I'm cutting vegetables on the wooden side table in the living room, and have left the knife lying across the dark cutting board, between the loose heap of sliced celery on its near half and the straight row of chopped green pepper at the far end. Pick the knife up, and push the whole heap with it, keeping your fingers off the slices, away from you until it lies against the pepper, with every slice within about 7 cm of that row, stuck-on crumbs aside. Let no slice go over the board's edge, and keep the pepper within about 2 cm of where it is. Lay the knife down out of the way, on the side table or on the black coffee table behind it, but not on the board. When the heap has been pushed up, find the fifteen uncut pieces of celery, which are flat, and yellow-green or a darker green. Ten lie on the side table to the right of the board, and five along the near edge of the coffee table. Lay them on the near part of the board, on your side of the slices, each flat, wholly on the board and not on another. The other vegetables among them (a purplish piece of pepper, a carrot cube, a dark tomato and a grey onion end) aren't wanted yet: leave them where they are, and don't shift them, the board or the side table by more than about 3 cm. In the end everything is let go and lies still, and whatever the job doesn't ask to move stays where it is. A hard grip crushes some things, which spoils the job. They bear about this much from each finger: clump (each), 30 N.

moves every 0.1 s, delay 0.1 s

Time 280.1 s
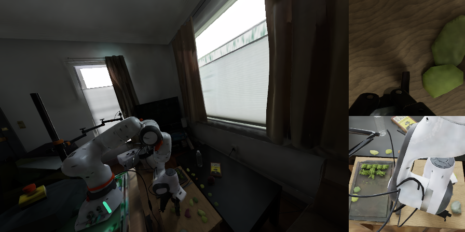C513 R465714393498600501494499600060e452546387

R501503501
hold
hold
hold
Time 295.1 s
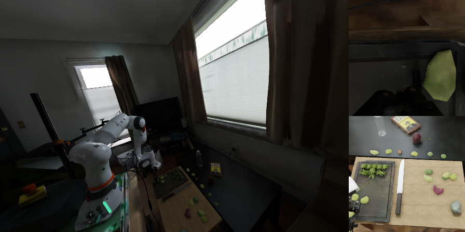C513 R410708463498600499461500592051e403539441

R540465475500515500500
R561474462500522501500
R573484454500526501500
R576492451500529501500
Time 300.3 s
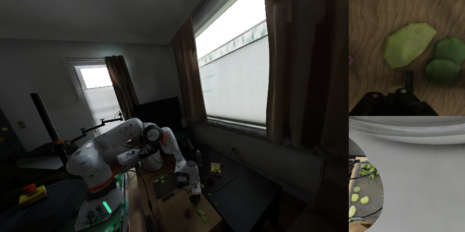C513 R503714404499600500570501572053e447552401

hold
hold
hold
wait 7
R498499500500500500460
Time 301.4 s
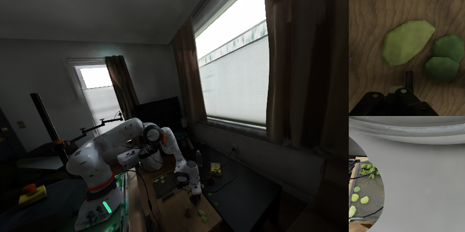C513 R504714403500600500570500572053e447552401

R498499500500500500460
R498499500500500500460
R498499500500500500461
R499499500500500500471
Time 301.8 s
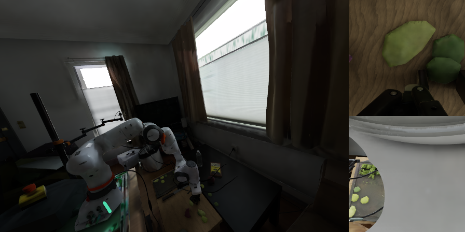C513 R504714403500600500570500572028e447551401

R499499500500500500473
R499486500500500501473
R499473500500500501473
R498449502500499501490
R496428503500498501490
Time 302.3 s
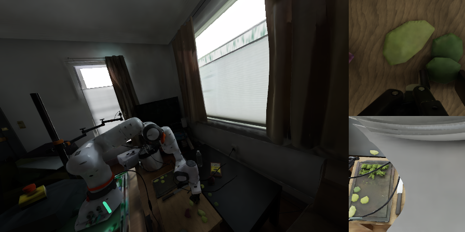C513 R504710404500600500570499571028e446546401

R478431521499489501490
R459442539499479502490
R440463555498471503490
R431481564498467502490
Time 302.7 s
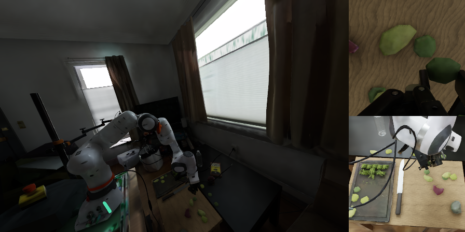C513 R499693414500600502560498580028e442533405

R432491565498465501490
R436496562498464500490
R441496561498464499490
R446496561498465499490
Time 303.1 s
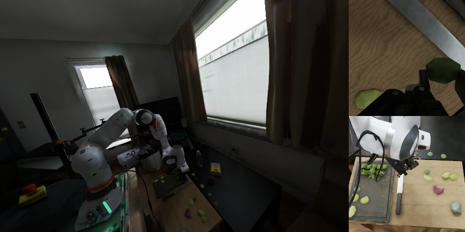C513 R480692434499600501533499594028e434528414

R448495562499465499490
R450495564499465499490
R450495565499464499490
R451496565499464498490
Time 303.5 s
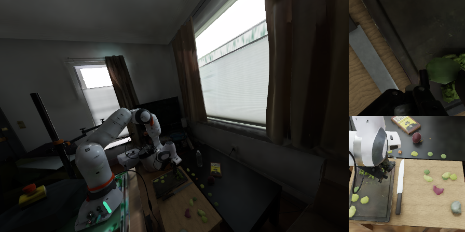C513 R461692457498600501495499600028e423527425

R454503565499466499490
R457509564498467499490
R472527546498476499490
R487544529497483500490
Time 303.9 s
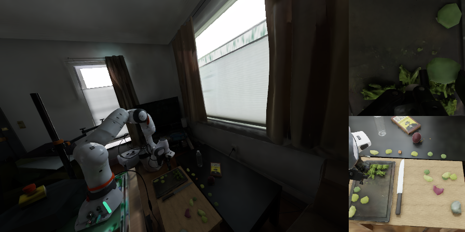C513 R447691475499600502467498594028e414529432

R501553511497490500490
R509556503497494500490
R511547502498496500490
R511537504498496499490
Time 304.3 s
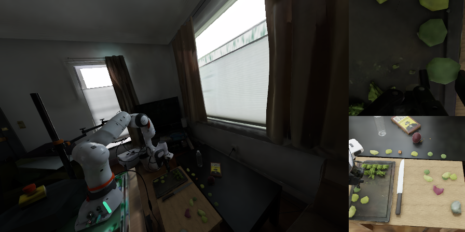C513 R442704479499600501459499591028e412539437

R511524505499497499490
R510515506499497499490
R510509505499497499490
R509507504499497499490
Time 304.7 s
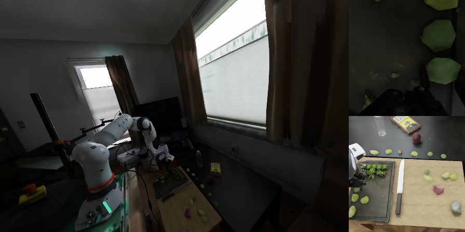C513 R443708480499600501459499591028e413544437

R508506502499497499490
R507507501499497499490
R506507500498497499490
R504505500
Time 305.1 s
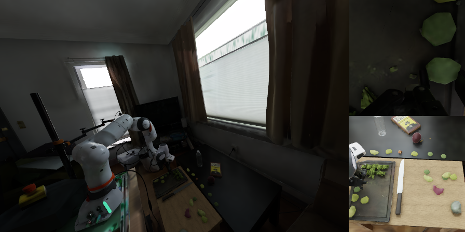C513 R445709480500600501457499590028e413545438

R501503500
hold
R498499501
R498499500
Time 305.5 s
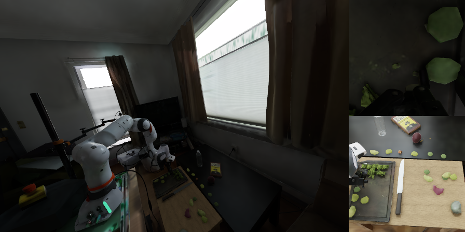C513 R446710481500600500456500590028e413547438

R499499499
R500499498
R500499498
R500499499
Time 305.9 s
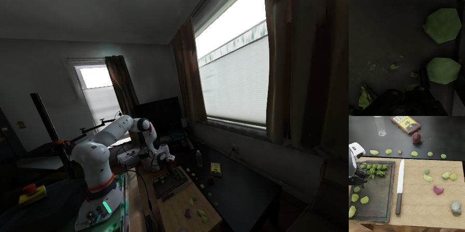C513 R445710481500600499455501590028e412547438

hold
R499499499
hold
R499498499501501501514
R499498499501501501509
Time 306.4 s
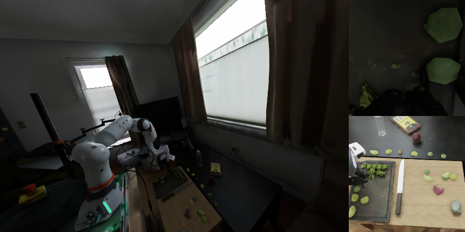C513 R446710481500600499455501590028e412547438

R499484499501501501509
R498470499
R505448490501501501516
R512431480500500501516
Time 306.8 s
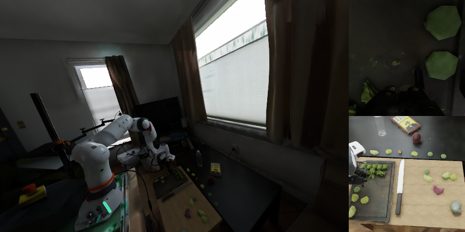C513 R446706481500600500456500590040e413542437

R528441456500499501513
R542457435499497501500
R551476419499495501500
R555488415500494501500
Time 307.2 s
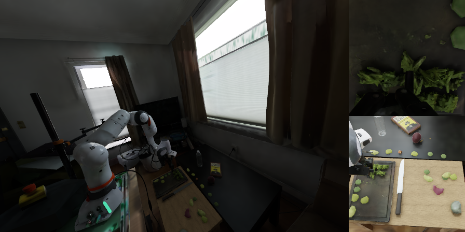C513 R455693471500600499457501590053e417531431

R556494418501493501500
R555495425503493500500
R554494431503493500500
R554493434504493499500
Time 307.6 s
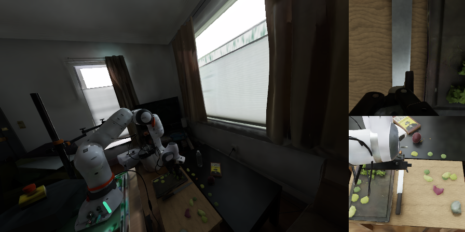C513 R475693439498600497454502589053e433528415

R555493435504493499500
R556494436504493499500
R553504442503493499500
R550516449503494499500
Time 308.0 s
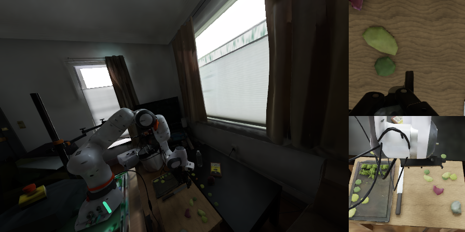C513 R491691416499600498451501587053e443529400

R533534471502495499500
R520550490502495500500
R509558505502496500500
R506559512502496499500
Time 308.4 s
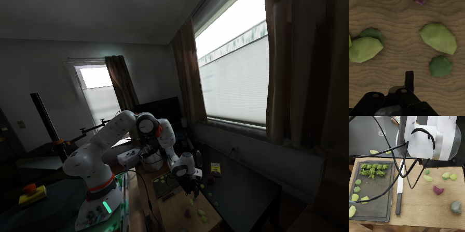C513 R498700405498600498450501587053e448536392

R507548512502496498500
R510537509502496497500
R512523508502497497500
R512513508502497496500
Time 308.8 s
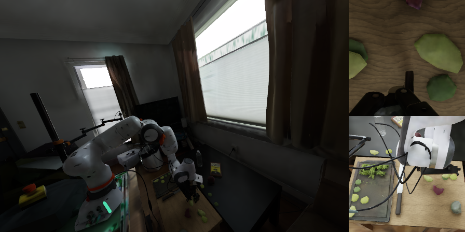C513 R497711406496600498450500586053e450546392

R511507507502497497500
R510504507502497497500
R508504506502497497500
R507504506502497497500
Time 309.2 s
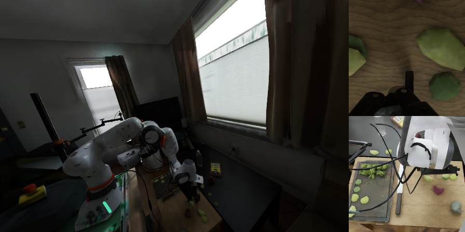C513 R498712407497600498449500586053e451548392

R505505505502497498500
R503504503501498498500
R502503501
hold
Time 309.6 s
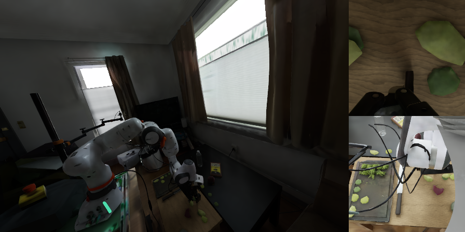C513 R499714408499600499447500585053e451549392

hold
hold
R501498499
hold
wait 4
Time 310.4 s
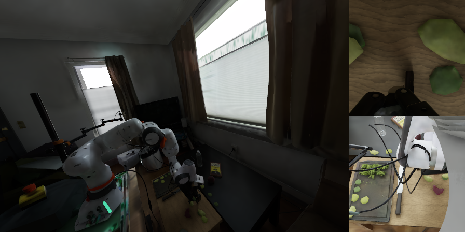C513 R500714408500600499447500585053e451550392

hold
R499499500500500501460
R499498500500500501460
R499498500500500501460
R499498501500500501461
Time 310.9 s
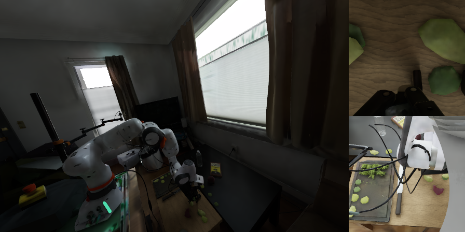C513 R500714408500600499447500585035e451550392

R499498500500500501470
R498499500500500501470
R498486500500500501470
R498474500
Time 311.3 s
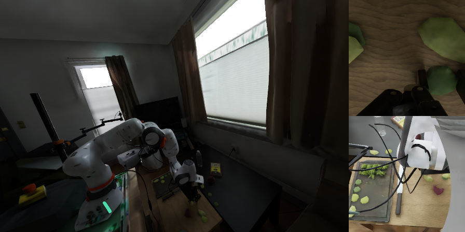C513 R500713408500600500447500585030e451548392

R496449501
R491429501
R470433516499501502490
R448443531499502502490
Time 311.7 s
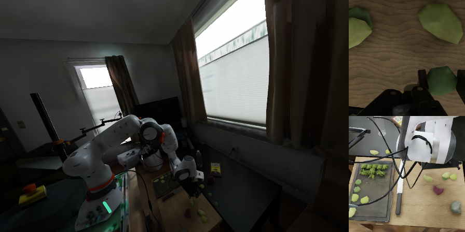C513 R502702410501600501447500585030e449541392

R428464545499504502490
R418481553498505501490
R419491556498506500490
R424495555499507498490
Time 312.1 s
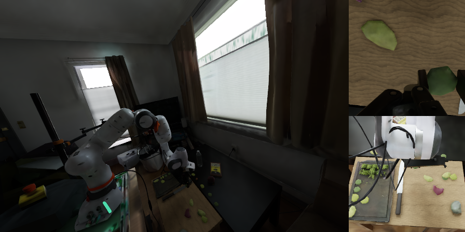C513 R482692427497600501447498585030e441527402

R429496552499507498490
R433495550499508497490
R435494550499508497490
R436494552499508497490
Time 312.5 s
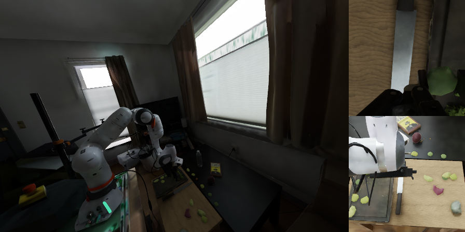C513 R460692445497600500450498586030e430526417

R439499551499508497490
R442505549500507496490
R460521533500506496490
R479537520500506496490
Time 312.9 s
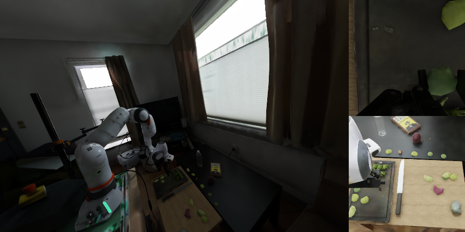C513 R439693462496600499452499588030e419527428

R498547507500506496490
R509552501500505496490
R513546500501505496490
R512537502501504496490
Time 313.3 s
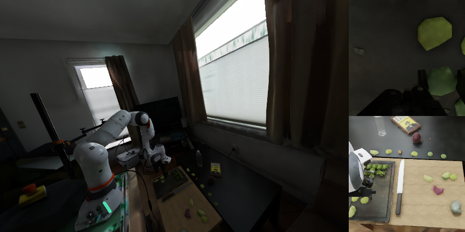C513 R436703463497600498453500588030e416534433

R510525504501504497490
R509515504501504497490
R509509504501504497490
R508506503501504497490
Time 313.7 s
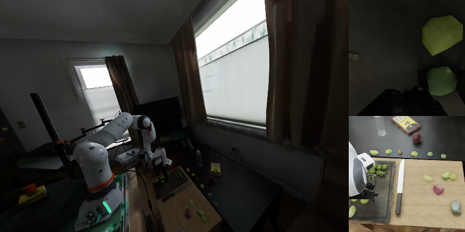C513 R437708463497600499454500589030e417540434

R507506501501504497490
R507506500501504497490
R506506500501503497490
R504505500
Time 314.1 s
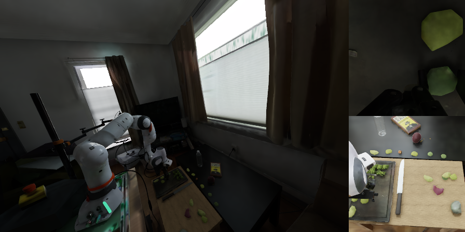C513 R438709463498600500456500590030e417541435

R502503501
hold
hold
R499498501
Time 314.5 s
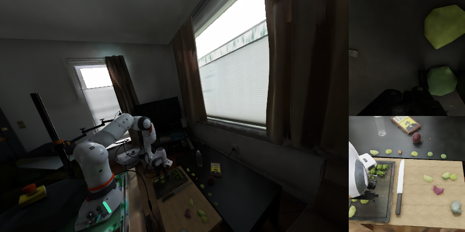C513 R439710463500600500457500590030e417543435

hold
hold
R500499498
R500499498
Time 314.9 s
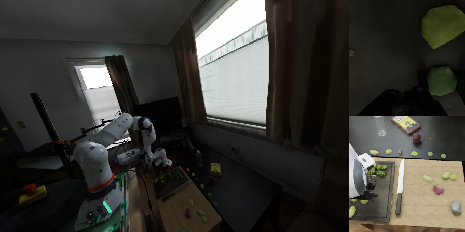C513 R439710464500600500457500590030e416543435

hold
hold
hold
R499498499500500501514
R499498499500500501509
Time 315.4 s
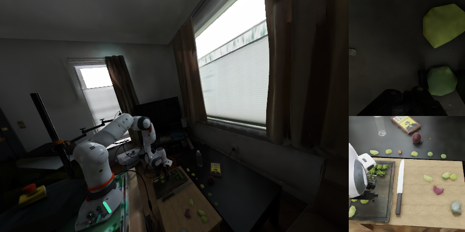C513 R439710464500600500457500590030e416542435

R500485498500499501524
R501471497500499501517
R517464479500491501512
R533461461499482501500
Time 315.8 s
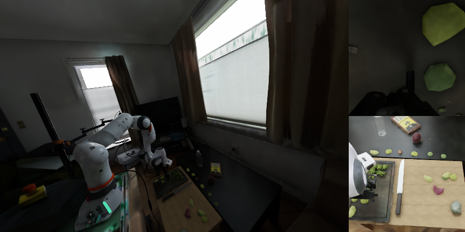C513 R440706464501600500456500590054e418539433

R549470441499474501500
R559480428499469502500
R562489424500467502500
R561493426501466502500
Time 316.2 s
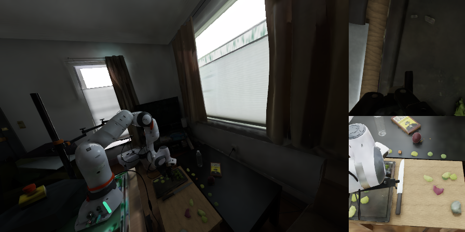C513 R456700445500600498434501575054e428533422

R559495430501465501500
R558496434501465501500
R559496436501464501500
R562497438501464501500
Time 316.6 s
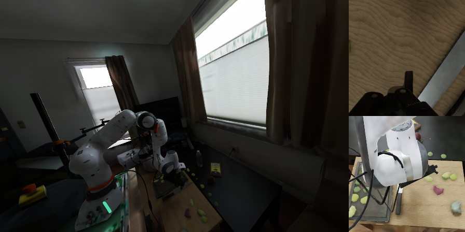C513 R472699424500600499415501553054e441532405

R557510444500468501500
R551523451500471502500
R533537472500480502500
R518548490500487502500
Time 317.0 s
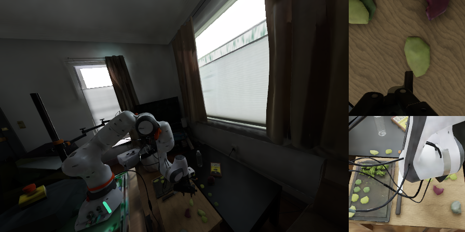C513 R489701403501600499403501524054e450536387

R507545503500492502500
R503539509500494501500
R504526508500495501500
R506515504500496500500
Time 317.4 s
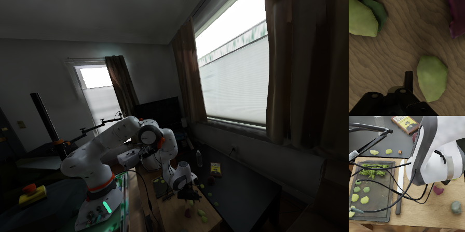C513 R489712403499600500402499520054e452544384

R507508503500496500500
R506504502499497500500
R505504502499497500500
R504504501499497500500
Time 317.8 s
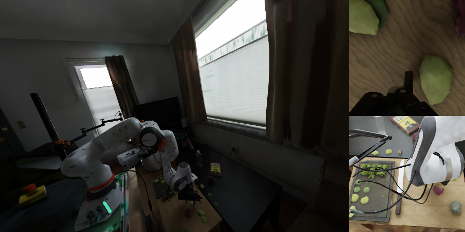C513 R491712403500600500402500520054e453547384

R502504501499497501500
R501504500
R501502500
hold
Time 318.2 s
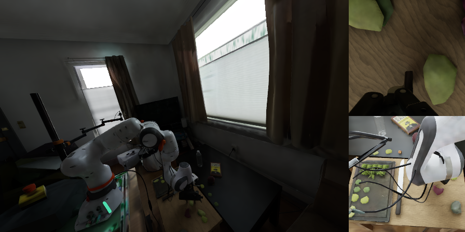C513 R491713404500600499402500517054e453547384

hold
hold
hold
hold
R499499500501500500460
